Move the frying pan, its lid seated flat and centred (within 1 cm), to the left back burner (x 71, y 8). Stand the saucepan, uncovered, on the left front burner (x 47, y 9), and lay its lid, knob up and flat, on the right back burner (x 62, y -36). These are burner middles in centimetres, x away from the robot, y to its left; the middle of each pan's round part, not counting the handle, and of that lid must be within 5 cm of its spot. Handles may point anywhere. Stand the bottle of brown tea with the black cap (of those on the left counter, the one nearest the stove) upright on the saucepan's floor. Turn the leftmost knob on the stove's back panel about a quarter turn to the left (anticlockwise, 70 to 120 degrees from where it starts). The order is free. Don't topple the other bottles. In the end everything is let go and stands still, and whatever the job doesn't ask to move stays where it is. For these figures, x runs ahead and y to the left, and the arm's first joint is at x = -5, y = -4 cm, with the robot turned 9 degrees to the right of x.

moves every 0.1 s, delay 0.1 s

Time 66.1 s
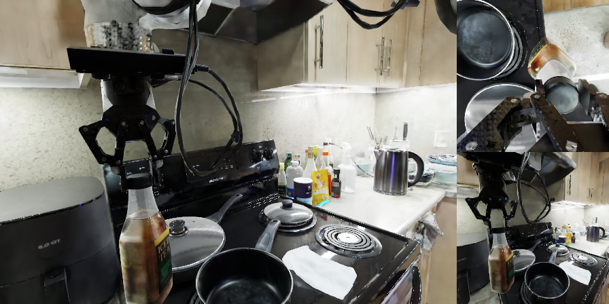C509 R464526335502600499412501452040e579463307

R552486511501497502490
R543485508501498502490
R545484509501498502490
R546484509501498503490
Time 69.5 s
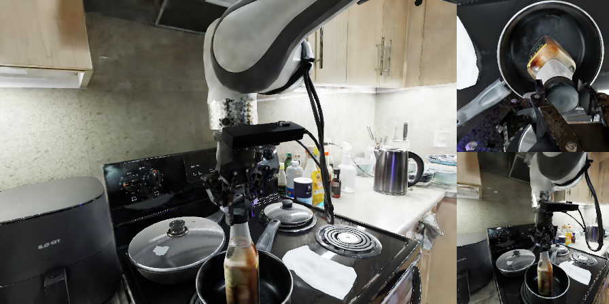C509 R502551352502600500413502451040e599454289

R499500495499498502490
R499500495499498502490
R499500495
R499500495
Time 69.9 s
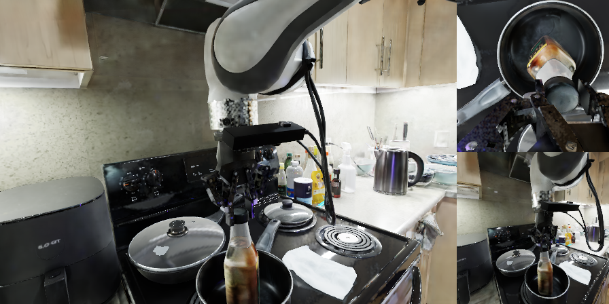C509 R502551352502600501413502451040e599454288

R499500495
R499500495
R499500495499498502536
R499500495499498502536
R499500495499499501536
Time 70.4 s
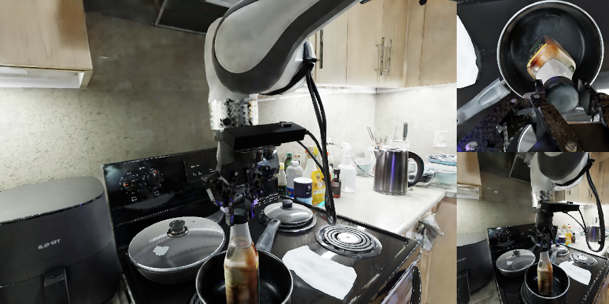C509 R502551351501600501413501450048e599454288

R500499495499499501527
R501497497499499500517
R502496499499499500507
R502496500
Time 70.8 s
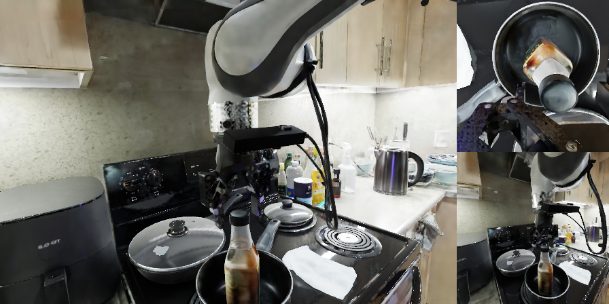C509 R501552350500600500414500450076e599454288

R503496500
R503497501
R503498500
R503499500
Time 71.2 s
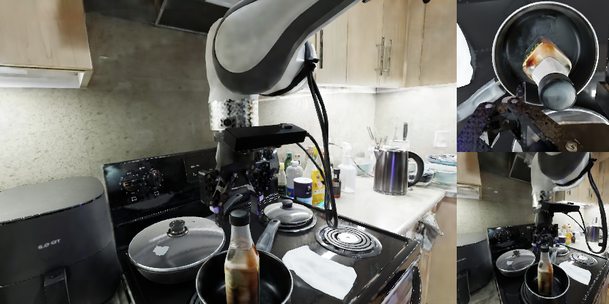C509 R501551350499600500414499449075e600454287

R502499499
hold
R500483499
R500466500
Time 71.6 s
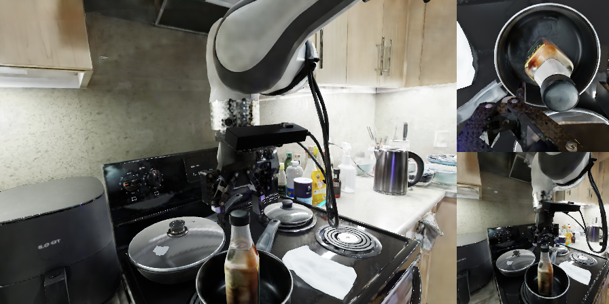C509 R502551350500600500414500449075e600454287

R502451497
R505443494
R512441488
R517442484
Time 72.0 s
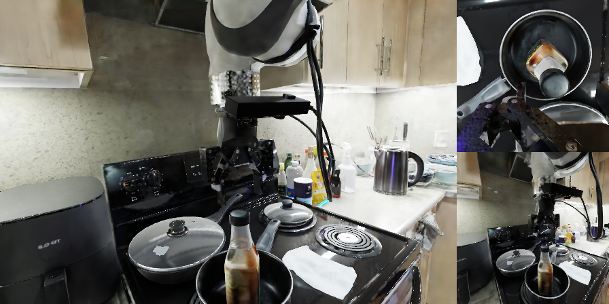C509 R504536348501600499414500449075e603454282

R513460488
R508477494
R502493499
R499501502
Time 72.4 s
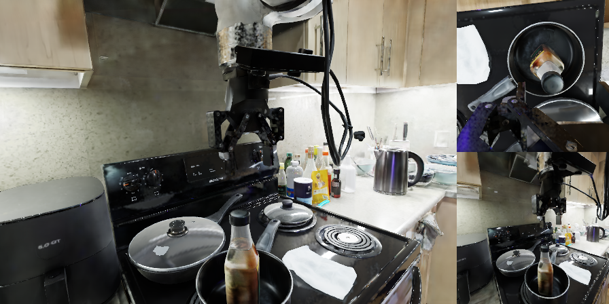C509 R508525344500600501414501449075e606454276

R498503503
R498503504
R498503503
R497502502
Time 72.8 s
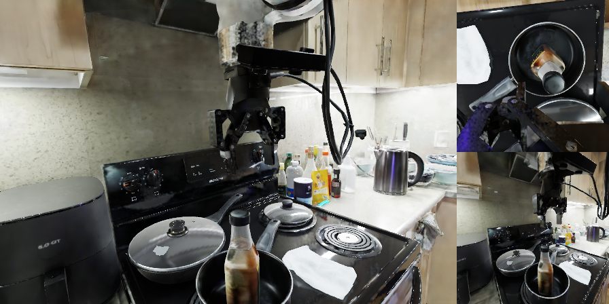C509 R508525345500600500414500449075e606454276

R497501500
R496499500
R497498500
R497498501
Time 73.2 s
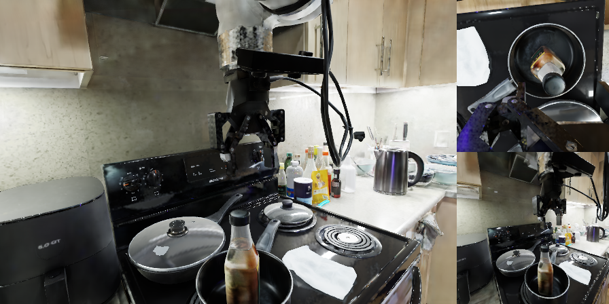C509 R508526345501600499414500449075e606454277

R498498502
R499499502
hold
hold
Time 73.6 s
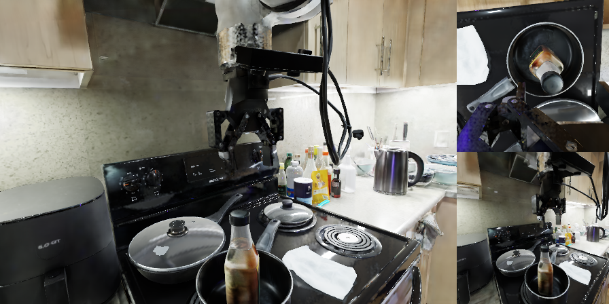C509 R507526345500600499414500449075e606454277

hold
hold
hold
hold
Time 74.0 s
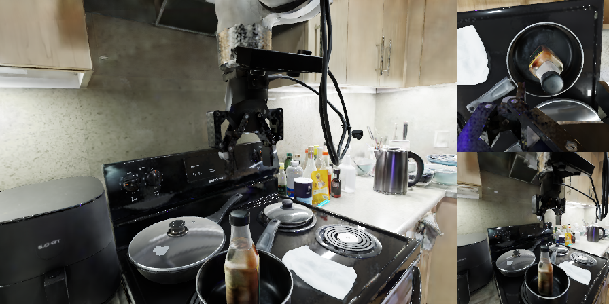C509 R507526345500600499414500449075e606454277

hold
hold
hold
hold
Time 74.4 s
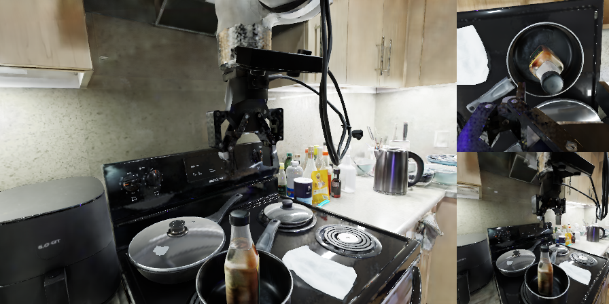C509 R507526345500600499414500449075e606454277

hold
hold
hold
hold
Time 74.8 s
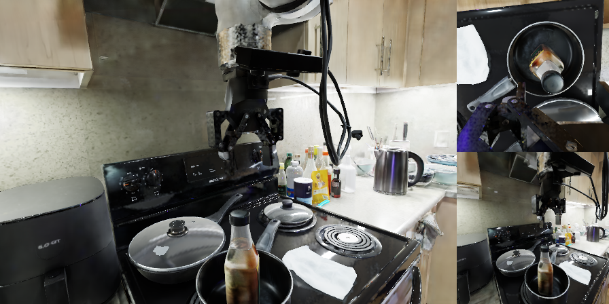C509 R507526345500600499414500449075e606454277

done
